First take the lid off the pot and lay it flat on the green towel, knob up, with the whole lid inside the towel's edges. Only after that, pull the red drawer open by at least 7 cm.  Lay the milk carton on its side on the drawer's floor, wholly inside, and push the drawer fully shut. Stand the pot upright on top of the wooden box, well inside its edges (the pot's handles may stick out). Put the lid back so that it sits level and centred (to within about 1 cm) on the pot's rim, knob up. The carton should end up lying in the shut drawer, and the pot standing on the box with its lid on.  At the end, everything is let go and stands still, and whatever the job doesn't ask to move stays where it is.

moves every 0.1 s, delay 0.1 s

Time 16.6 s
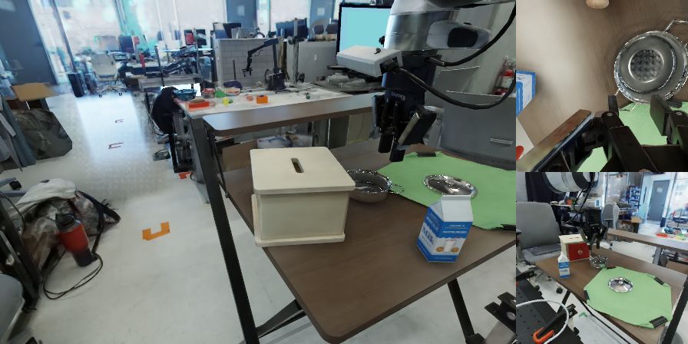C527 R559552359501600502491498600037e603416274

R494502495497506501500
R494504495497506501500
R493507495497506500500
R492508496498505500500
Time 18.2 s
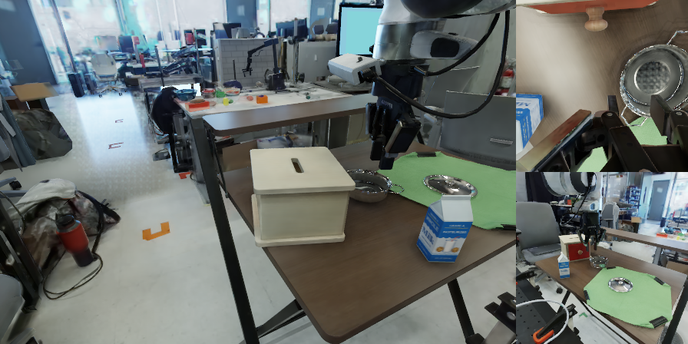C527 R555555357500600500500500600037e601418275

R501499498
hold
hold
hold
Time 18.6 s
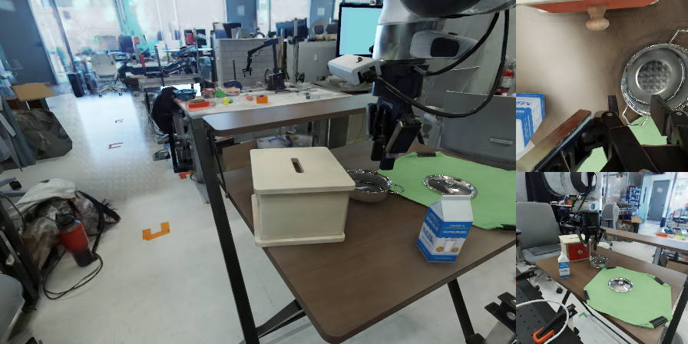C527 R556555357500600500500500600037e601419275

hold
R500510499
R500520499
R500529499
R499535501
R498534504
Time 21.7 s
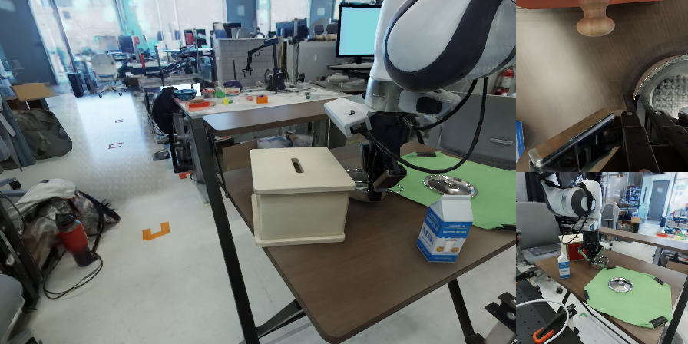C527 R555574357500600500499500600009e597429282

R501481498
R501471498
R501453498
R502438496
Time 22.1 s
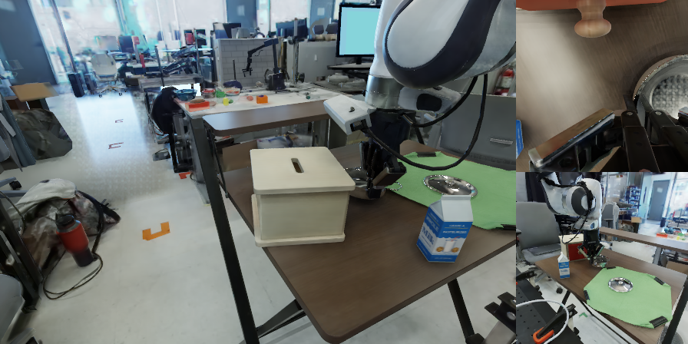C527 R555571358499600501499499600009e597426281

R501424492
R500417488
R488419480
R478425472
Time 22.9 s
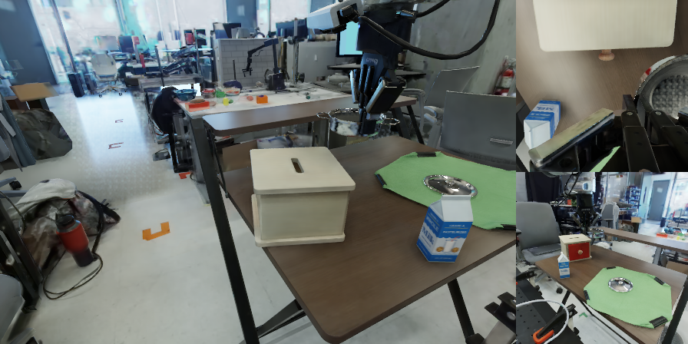C527 R542537352499600501497499600009e600412266

R466473473499503499491
R465471476499503499491
R464470478499503499491
R463470478499503499491
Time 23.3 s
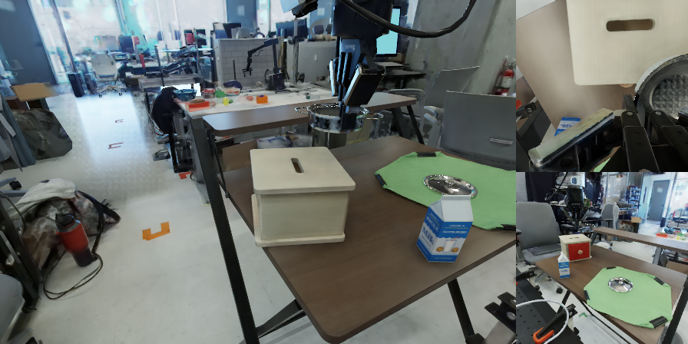C527 R530532344499600500497500600009e598411263

R463471479500503499491
R467488481500503498491
R473502484500503498491
R479513489500503498491
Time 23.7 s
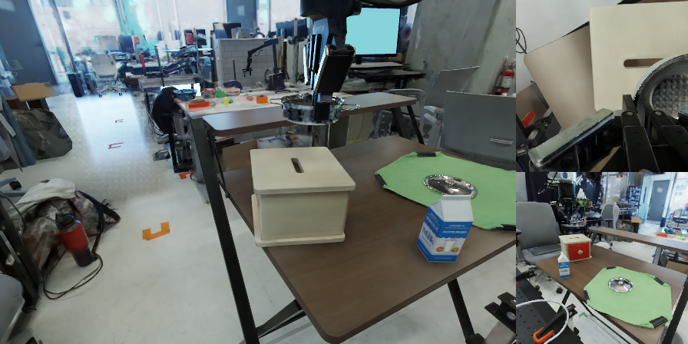C527 R519528337498600500497500600009e595411261

R485515495500503498491
R490516501501503499491
R492515505501503499491
R494513506502503500491
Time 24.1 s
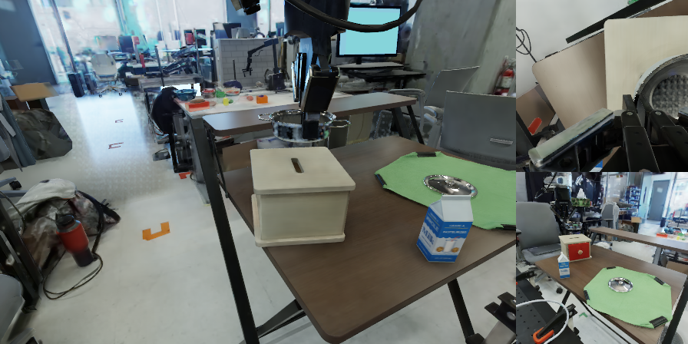C527 R516534335500600498497502600009e593413262

R495510506
R495507506
R496506505
R496505505
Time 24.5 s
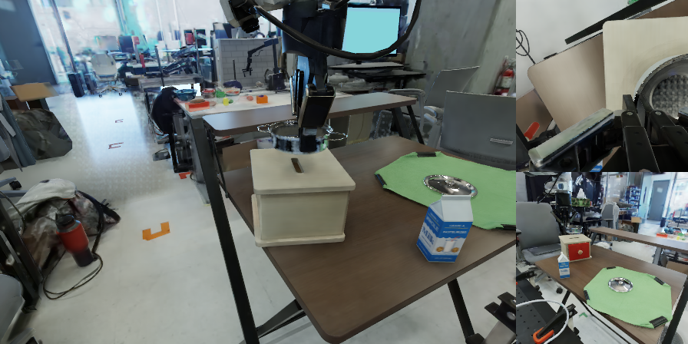C527 R516538335500600499498501600009e591415263

R496505505
R497504505
R497502505
R497499505
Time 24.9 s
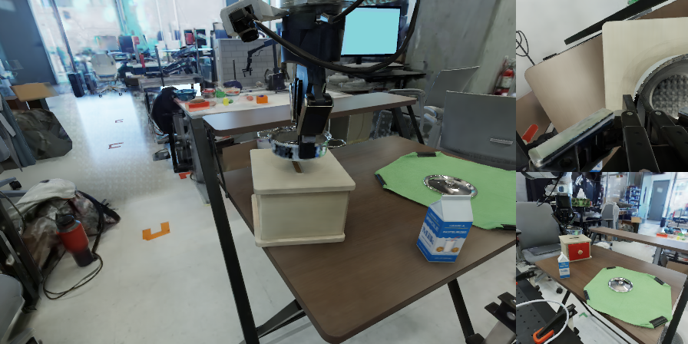C527 R516541335500600499498501600009e590416264

R497497505
R497496505
R497495505
R497496504
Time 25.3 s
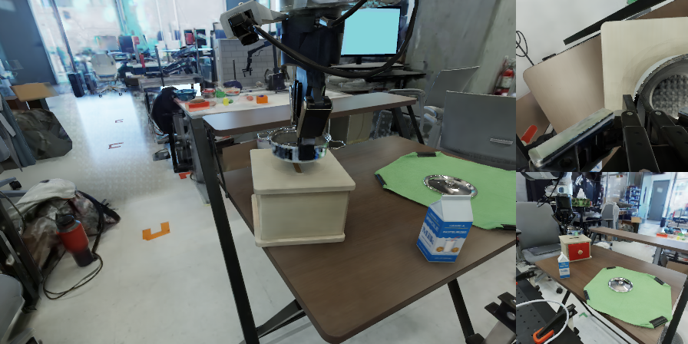C527 R516541336500600500499500600009e590416264

R497497502
R498498500
hold
hold
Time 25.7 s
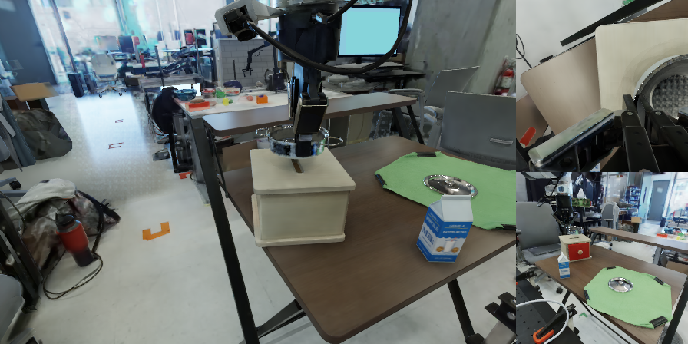C527 R515540336500600501500499600009e590416264

hold
hold
hold
hold
hold
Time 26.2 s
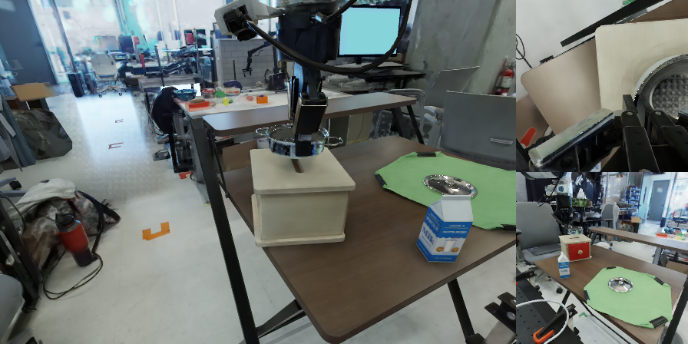C527 R515540336500600501500499600009e590416265

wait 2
R501507499
R501513498
R500517498
R499517498
R498514500
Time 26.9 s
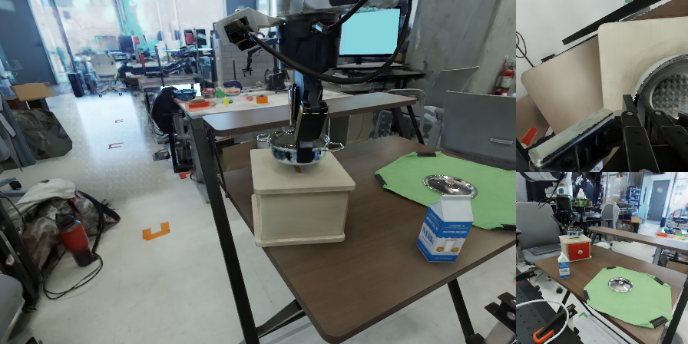C527 R515544335501600499500501600009e590417265

R498510501
R498505501
R498502501
R498500502
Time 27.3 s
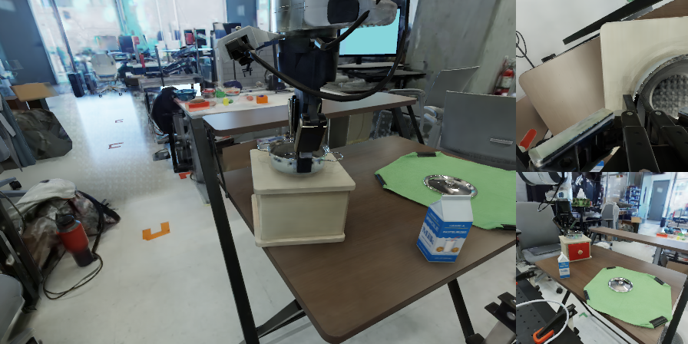C527 R515546335501600499500501600009e589418266

R498500501
R498500501501500501527
R499501501501500500527
R500501500500500500526
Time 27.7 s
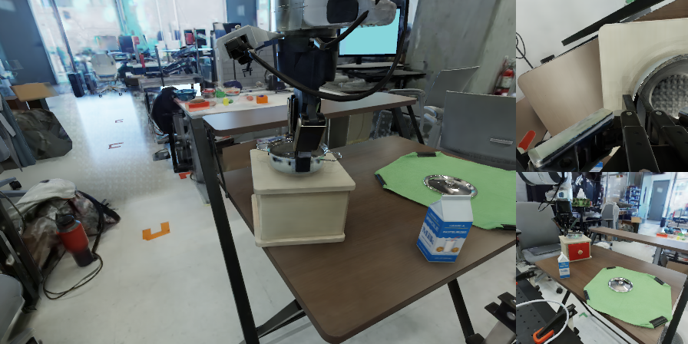C527 R515546336500600500500500600019e589418266

R500501500500500500516
R500501499500500500507
hold
hold
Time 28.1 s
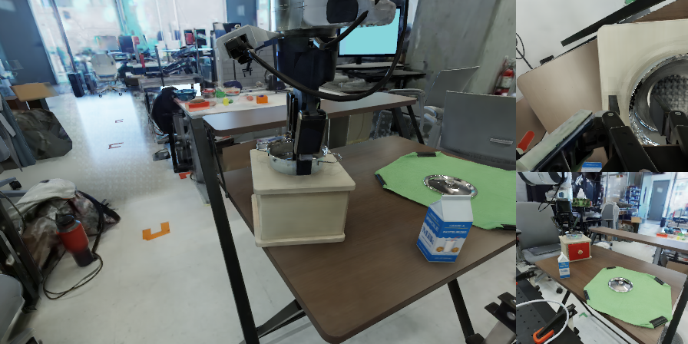C527 R515546335500600500499500600036e589418266

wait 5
R500495500
R501489500
R501478500500500501500
R501468500
R505453501500499503500
R511442501499499504500
R526452505498498506515
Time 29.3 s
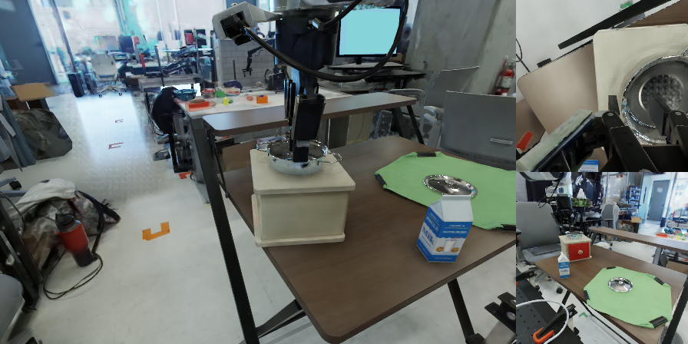C527 R513537338497600503500497600036e592415264

R540467508497498508515
R551482510496497509513
R541492505497497507500
R539497505498497508500
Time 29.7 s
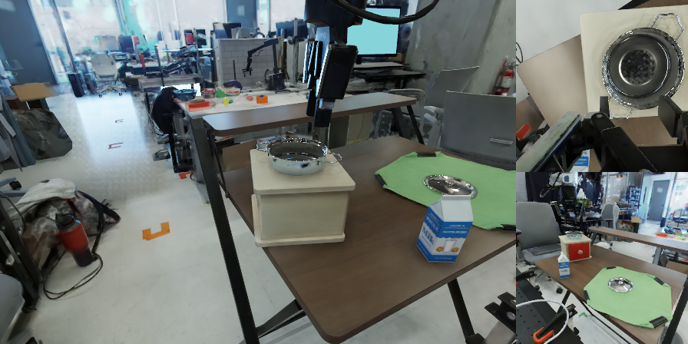C527 R524530343491600501499499600052e598410262

R536499505498497509500
R539500508498496510500
R533498506499497508500
R530507506499497508500
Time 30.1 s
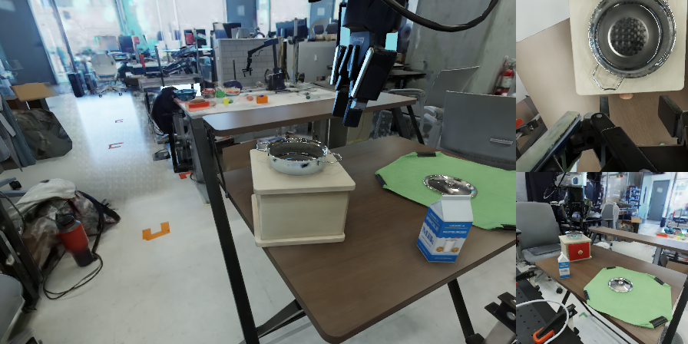C527 R535532347483599500498500600052e603408263

R524514503499497508500
R521520502499496508500
R517518502499497507500
R509519502500497506500
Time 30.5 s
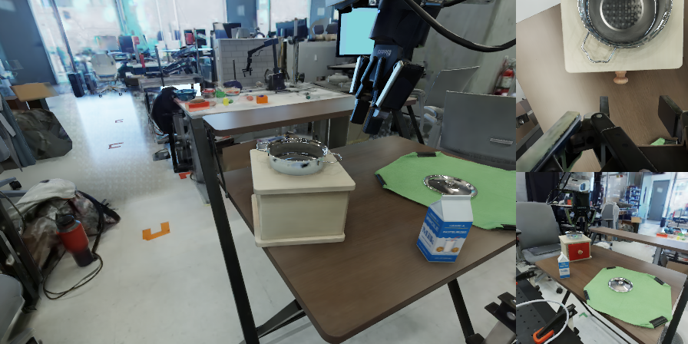C527 R542537349478597499497500600052e606409265

R501518500500498505500
R497516499500498504500
R495514498499498503500
R496511499499498503500
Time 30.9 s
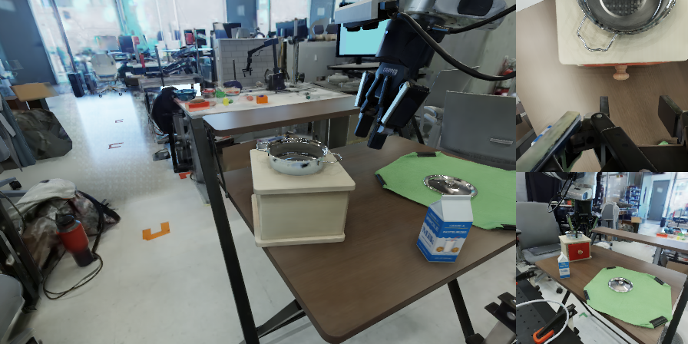C527 R543543349476597499496500600052e606410267

R497509500499499503500
R498508501500499503500
R498508502500499503500
R498508501500499503500
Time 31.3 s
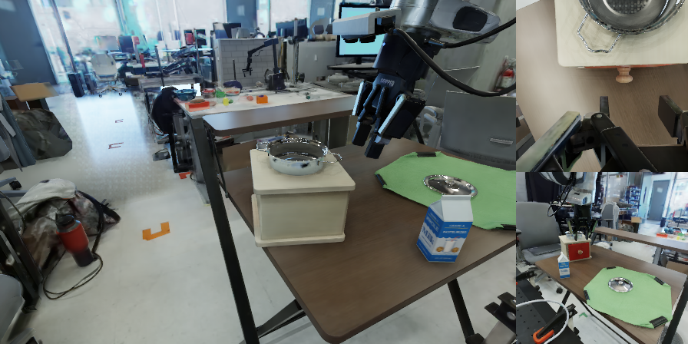C527 R543546349475597499496500600052e606412269

R498505501499499503500
R498502501499498503500
R498500501499498502500
R498498502
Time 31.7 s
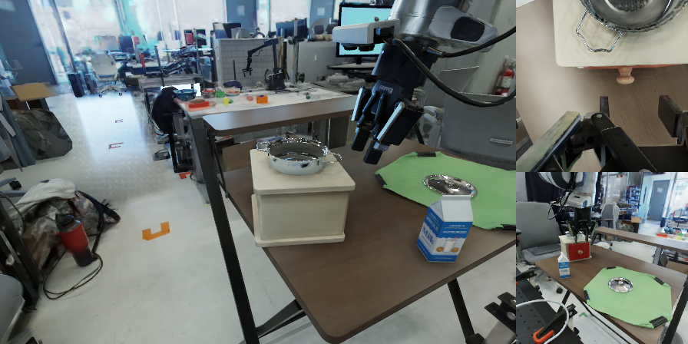C527 R543548349475597499496500600052e605412270

R498498502
R498498502
R498498502
R498498502
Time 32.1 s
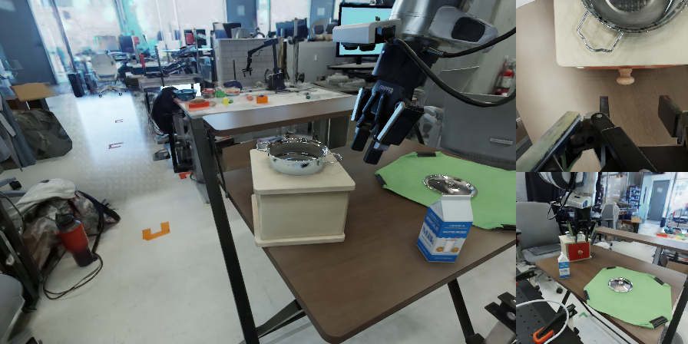C527 R542547349474596499495500600052e606412270

R499499501
hold
hold
hold
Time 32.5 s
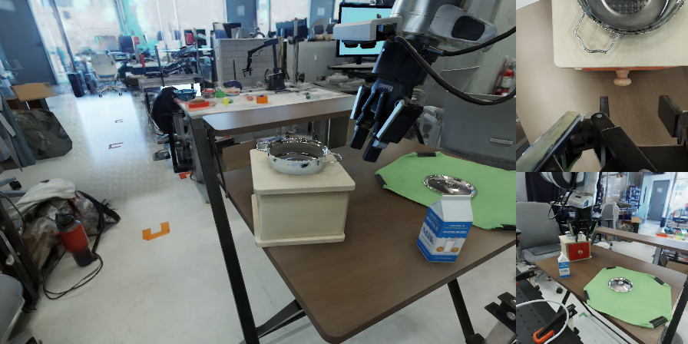C527 R542547349473596499494500600052e606413271

hold
hold
hold
hold
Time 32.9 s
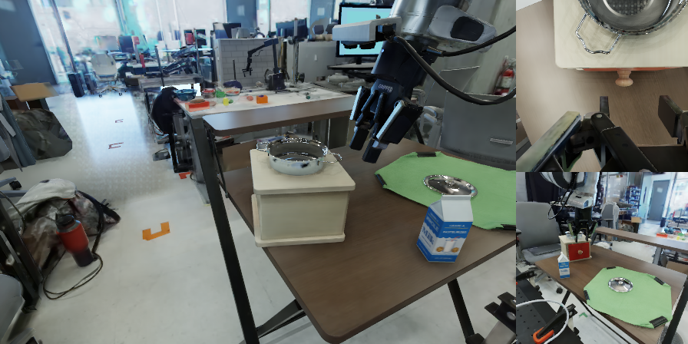C527 R542547349473596498494500600052e606413271

R497510500
R495520500
R492529500
R490534502
R489534504
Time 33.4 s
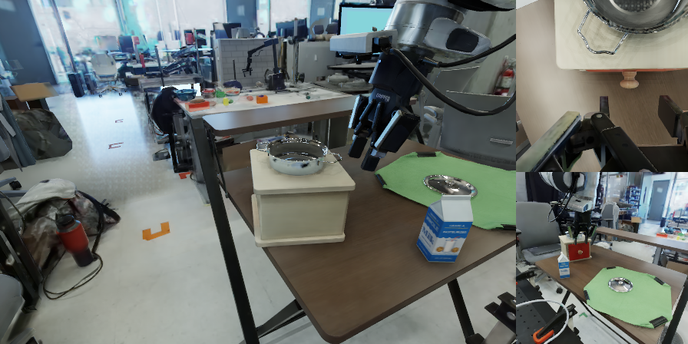C527 R541553348473596496494503600052e605416274

R489532505
R489527505503500501500
R490523505503500501500
R491518504503500501500
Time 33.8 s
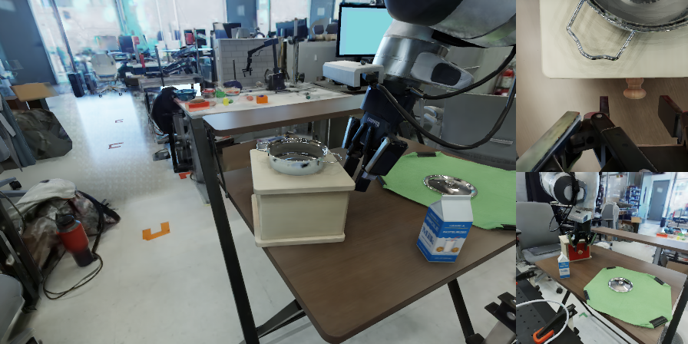C527 R539562348473596496494503600052e602421278

R492514504503500500500
R493510504503500500500
R494508504503500500500
R496505504503500500500
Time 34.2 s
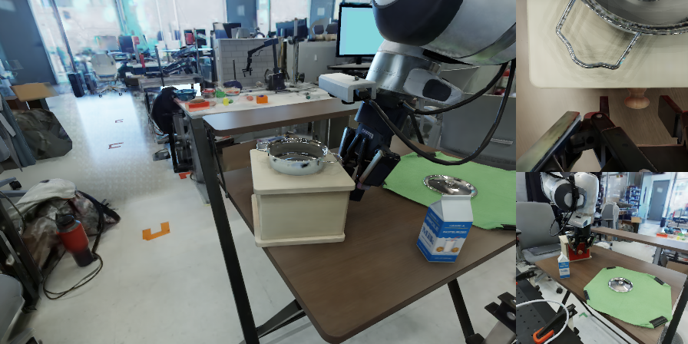C527 R538565348472596495494503600052e601423280

R497503503503500500500
R497502503503500500500
R497501503503500500500
R497501503503500500460
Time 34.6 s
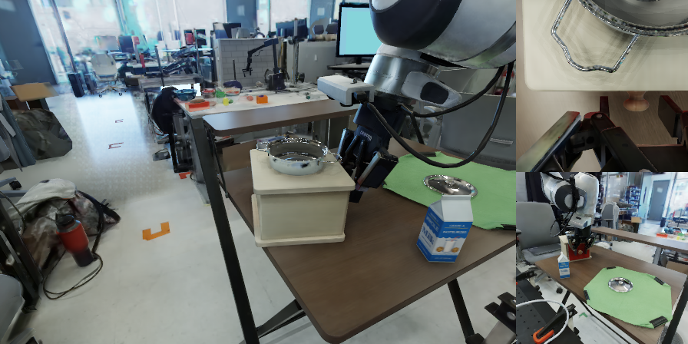C527 R538566349472596496494502600052e601424280

R498502501503500500460
R499502500502500499460
R501501499501500499462
R503500499500501499472
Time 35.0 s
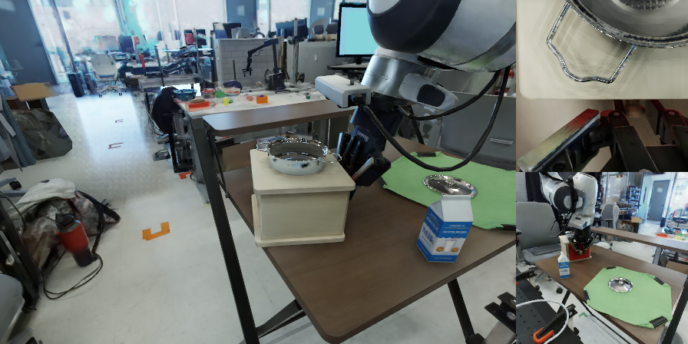C527 R536566349472596498493500600023e600424280

R503500500500501499477
R503500500500501499477
R503500500500501499477
R503500500
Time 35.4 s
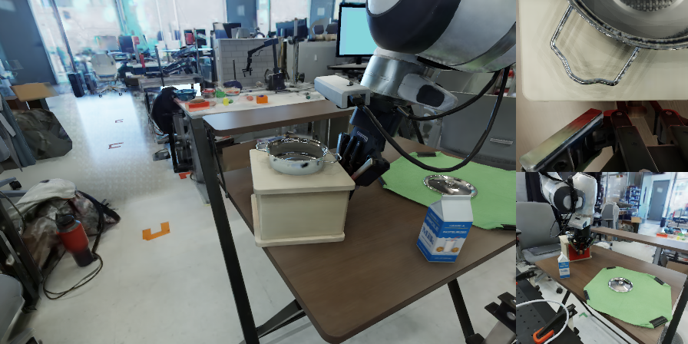C527 R536566349472596498493500600023e600424280

R503500500
R503500500
R503500500
R507500500
R511500500
R520500501
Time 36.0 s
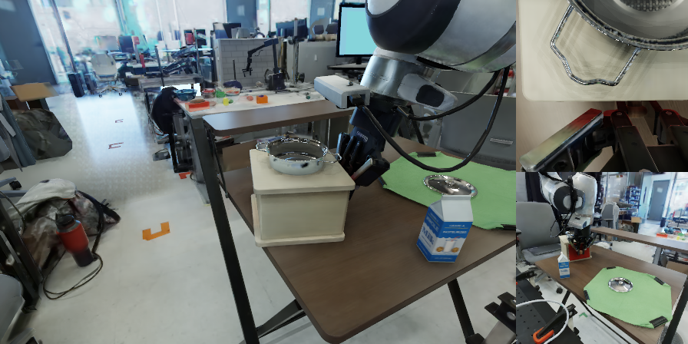C527 R536566349472596498494500600023e600424280

R527500501
R536499502
R542499502
R546499502
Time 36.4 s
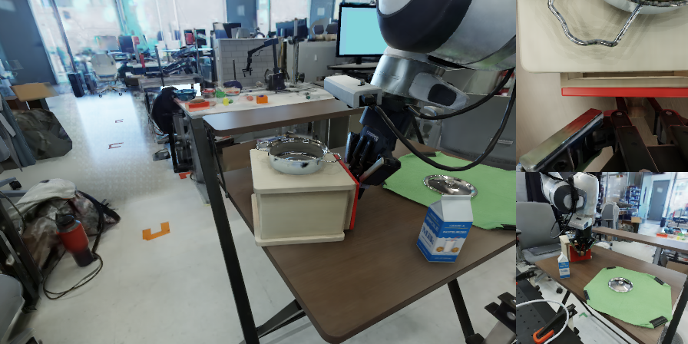C527 R544566350473596498495500600023e602423280

R544499501
R535499500
R528499499
R521498498
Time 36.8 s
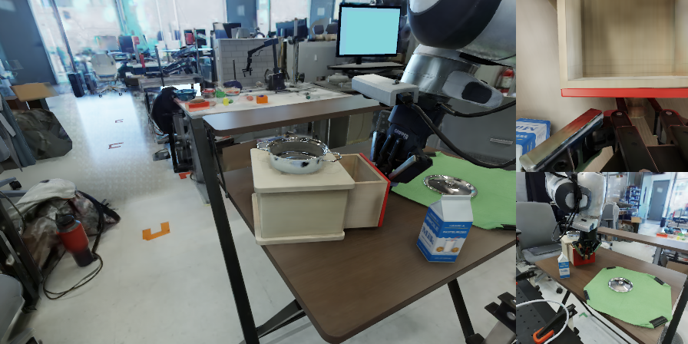C527 R555566351474597498495500600023e607421280

R517498498
R515498498
R511498497
R510498497
